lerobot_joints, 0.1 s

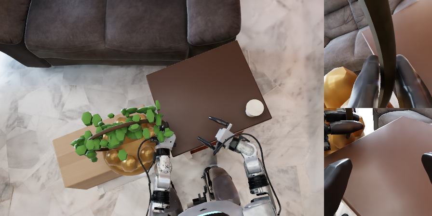R joints 4 -14 -5 -7 3 7 47, 303 -109 824, 75 62 -22, 65 -75 12, 78. L joints -10 4 -20 12 14 7 4, 374 39 797, 94 -26 -20, -32 -88 -35, 16. Camera 135 14 1859, 27 1 -96, -29 -95 -9
{"right_j1.pos": 4.5, "right_j2.pos": -13.5, "right_j3.pos": -5.1, "right_j4.pos": -7.0, "right_j5.pos": 3.3, "right_j6.pos": 6.7, "right_j7.pos": 47.2, "right_grip.pos": 99, "left_j1.pos": -10.2, "left_j2.pos": 4.3, "left_j3.pos": -20.1, "left_j4.pos": 12.0, "left_j5.pos": 14.3, "left_j6.pos": 7.4, "left_j7.pos": 4.4, "left_grip.pos": 20}

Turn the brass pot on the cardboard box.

{"right_j1.pos": 3.5, "right_j2.pos": -12.7, "right_j3.pos": -3.8, "right_j4.pos": -6.5, "right_j5.pos": 2.8, "right_j6.pos": 6.9, "right_j7.pos": 46.9, "right_grip.pos": 100, "left_j1.pos": -10.1, "left_j2.pos": 4.3, "left_j3.pos": -20.0, "left_j4.pos": 11.9, "left_j5.pos": 14.5, "left_j6.pos": 7.9, "left_j7.pos": 4.5, "left_grip.pos": 0}
